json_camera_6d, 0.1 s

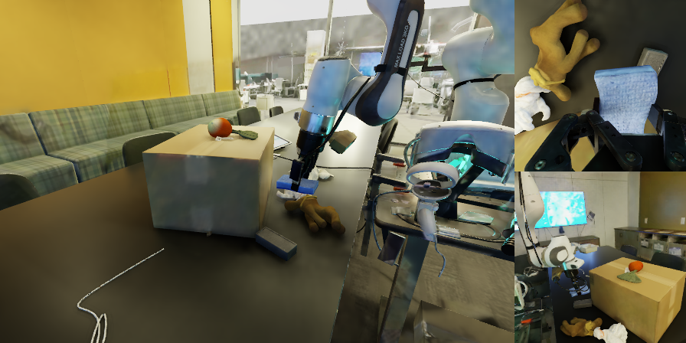R 125 38 721, -15 88 44, -53 30 -79, 59. Camera 483, 0 -93 -37
{"arm": {"position": [0.125, 0.038, 0.721], "rotation": [0.833, 0.356, -0.424, -0.532, 0.303, -0.791], "gripper": 0.059}}

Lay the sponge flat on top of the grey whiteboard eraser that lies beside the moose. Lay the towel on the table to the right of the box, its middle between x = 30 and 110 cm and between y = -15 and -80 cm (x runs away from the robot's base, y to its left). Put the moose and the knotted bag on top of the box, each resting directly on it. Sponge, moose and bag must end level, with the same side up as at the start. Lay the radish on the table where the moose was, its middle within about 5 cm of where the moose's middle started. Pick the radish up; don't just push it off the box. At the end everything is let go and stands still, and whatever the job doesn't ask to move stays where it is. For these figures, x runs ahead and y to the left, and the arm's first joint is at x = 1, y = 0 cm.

{"arm": {"position": [0.112, 0.078, 0.709], "rotation": [0.801, 0.378, -0.464, -0.581, 0.301, -0.756], "gripper": 0.019}}
